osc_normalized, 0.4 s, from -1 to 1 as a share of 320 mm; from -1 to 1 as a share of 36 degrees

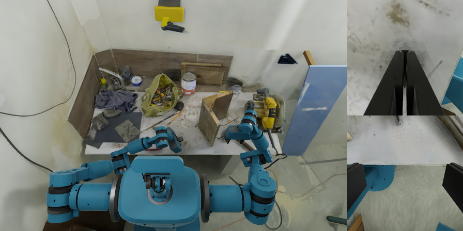R 379 -414 131, -1 2 -100, 1 -100 -2, 72. L 397 -79 24, 12 -34 -93, -94 -35 0, 2. Camera -165 -50 1294, 53 0 -85, 1 -100 0

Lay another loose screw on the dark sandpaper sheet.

[0.000, 0.000, 0.000, 0.000, 0.000, 0.000, -1.00, -0.021, 0.059, 0.168, -0.003, -0.005, 0.001, 1.00]
